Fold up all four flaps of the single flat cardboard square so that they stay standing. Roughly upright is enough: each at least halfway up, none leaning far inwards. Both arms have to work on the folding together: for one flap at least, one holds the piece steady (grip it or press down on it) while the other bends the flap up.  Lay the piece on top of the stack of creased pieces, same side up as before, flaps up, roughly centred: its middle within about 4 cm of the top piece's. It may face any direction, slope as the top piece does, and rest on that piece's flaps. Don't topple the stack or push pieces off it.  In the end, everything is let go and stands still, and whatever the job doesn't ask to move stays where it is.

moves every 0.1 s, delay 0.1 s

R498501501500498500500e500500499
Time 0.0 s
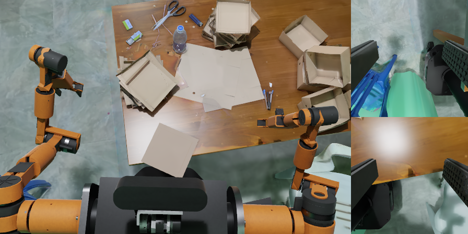C573 R600799335500598520600500497074e618779276 L401792364501600499600499496073e393765313

R493504505502495500500e500501497 L498502500
R486508509503489501500e501502493 L498502500
R478511512504483501500e502503491
R468514513506479502500e504503488
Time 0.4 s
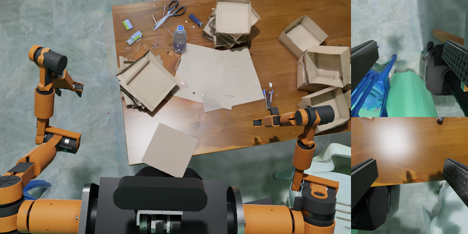C573 R595801339497597524599501511074e619779274 L401792364501600499600499496073e393765313

R459517512507476503500e505504485
R451518509508474504500e505504484
R444519503508472506500e505504482
R437520496508471508500e506504481
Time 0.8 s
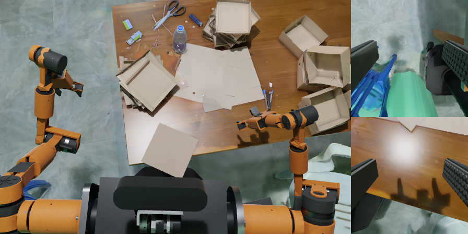C573 R575808344481593531587502549074e621781268 L401792364501600499600499496073e393765313

R434518490508473509500e507503480
R432516483509474511500e507503480
R434513477509476513500e508502478
R437510473507479514500e507501480
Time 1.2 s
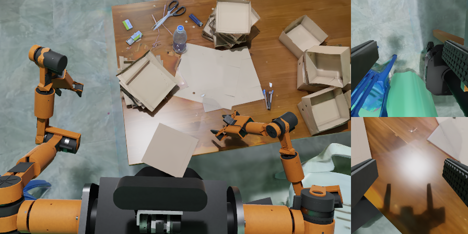C573 R545815339455584530558503581074e623782260 L401792364501600499600499496073e393765313

R443507471507483513500e506501482
R450504471507487513500e507500482
R457503472505489512500e506500483
R466501477504492511500e505500486
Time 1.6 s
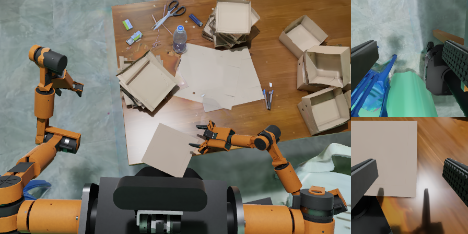C573 R521817327432569524535501594074e627782252 L401792364501600499600499496073e393765313

R473500481504495510500e505499487
R480500485503497508500e504499489
R487500490502498505500e503499492
R493501495e501500495
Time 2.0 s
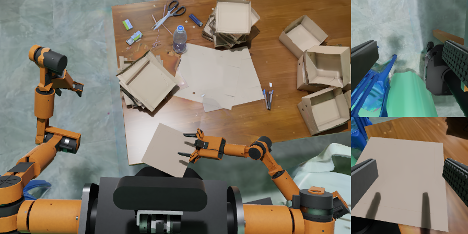C573 R510817319422558522527500596074e628782247 L401792364501600499600499496073e393765313

Re500500497
hold
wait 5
L501504497499501499500e500502498
L505514490495502495500e502506493
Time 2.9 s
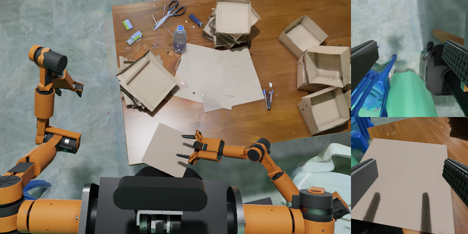C573 R508818318421557521526500597074e629782246 L401792364501600499600499496073e393766313

L510528480491504489500e503511486
L517539469488506483500e505517479
L523546459486507478500e507520472
L529548452486506473500e508522467
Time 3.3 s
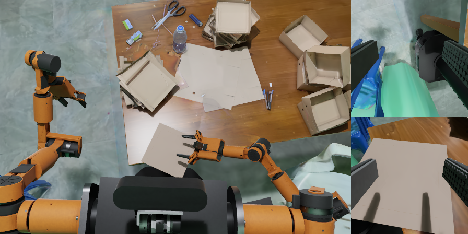C573 R509818318421557522526500597074e629782246 L405805354519597484597479489073e394771306

L536546446487504468500e510523462
L541541442489501464500e511523457
L542533443492496462500e512522454
L541524447496491462500e513519452
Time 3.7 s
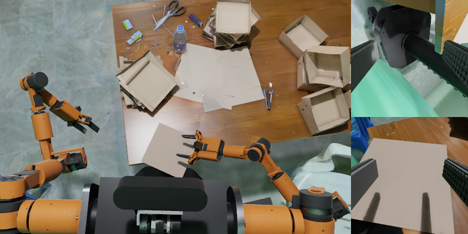C573 R509818318421557522526500597074e629782246 L421824330561572466574433492073e398780290

L536516455499486463500e514516452
L531508464502482466500e514512454
L523503471504479471500e515509456
L514501478506477476500e514506460
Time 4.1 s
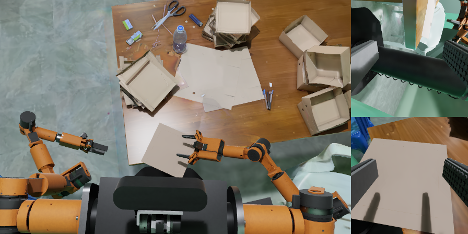C573 R509818318421557522526500597074e629782246 L435830312594528483529404503073e403786270

L506500485505477481500e512504465
L500500489504480487500e509502472
L497501492503485491500e507501480
L498501495502491495500e503500489
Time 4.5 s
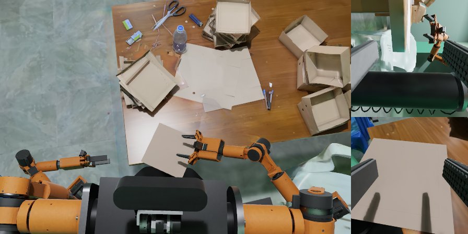C573 R509818318421557522526500597074e629782246 L437830306599503515503400501073e408788256

L499500498501497499500e502500495
hold
hold
hold
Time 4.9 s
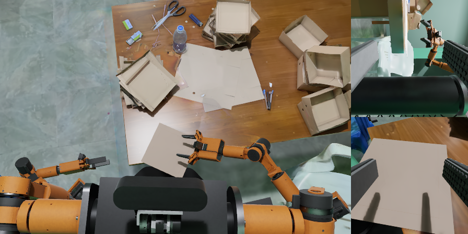C573 R509818318421557522526500596074e629782246 L436830305598500520500400499073e408788254

hold
R498505501500500501474 L501502500500500500464
R496510502500500501474 L502503499500500500464
R494512502500500500481 L501504499500500500473
R494512502 L501504499500500500492
